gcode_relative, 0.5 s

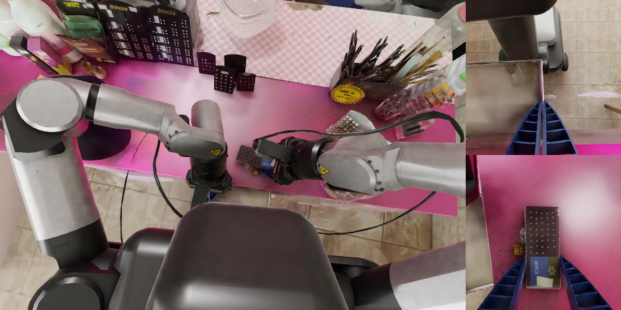R 274 -97 18, 12 45 -89, 97 -22 2, 47. L 162 63 -22, -47 3 -88, 7 100 0, 3. Camera 134 -11 718, 21 2 -98, 8 -100 0

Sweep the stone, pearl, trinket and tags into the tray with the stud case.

T1 G91 G1 X-26.4 Y7.0 Z-0.1 A-0.1 B0.2 C2.3 S36.0
T2 G91 G1 X0.1 Y-0.1 Z0.1 A0.0 B0.0 C0.0 S0.0
